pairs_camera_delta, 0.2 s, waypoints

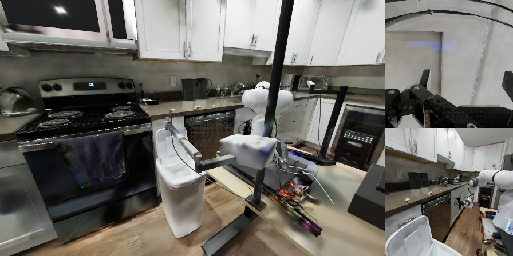R 578 -26 1728, -29 -38 88, 2 -92 -39, 87. Camera 323, 0 -94 -34

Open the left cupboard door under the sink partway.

position x=+3 y=-6 z=+19 rotation rx=-0.3 ry=+0.0 rz=-0.1 grip=-11
